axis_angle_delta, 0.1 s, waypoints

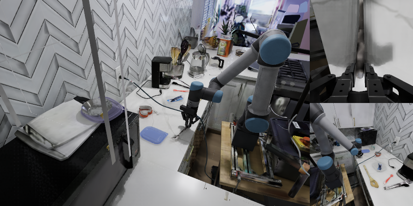R 370 191 29, 4 14 -99, 97 -24 1, 13. Camera 159 1153 875, 35 -74 -57, -90 -43 0

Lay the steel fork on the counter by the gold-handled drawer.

position: 0.0 0.1 -0.4; rotation: -0.23 0.68 0.69 0.3; gripper: 0.0
